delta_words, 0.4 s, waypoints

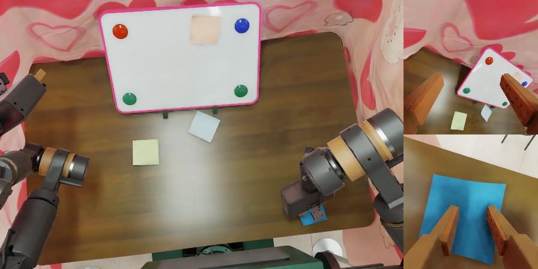R 302 1113 -25, 21 87 -45, -90 0 -43, 25. L -351 760 244, 11 65 75, 82 -49 30, 53. Camera 1132, 0 98 17, 100 0 0

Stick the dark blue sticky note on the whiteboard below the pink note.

R left 4 down 1 near 3 cw 1 open 1 L right 0 close 1
